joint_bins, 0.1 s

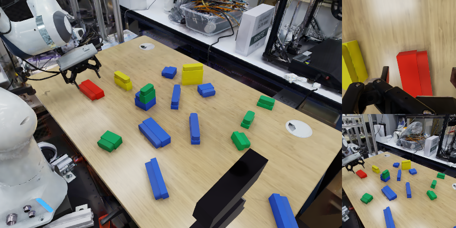R joints 28 -3 27 -153 -23 156 -16, 270 347 91, 20 -2 -98, -98 -1 -20, 87. Camera 138 -487 624, 40 62 -68, 84 -54 0

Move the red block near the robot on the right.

128 130 128 129 123 130 129 253
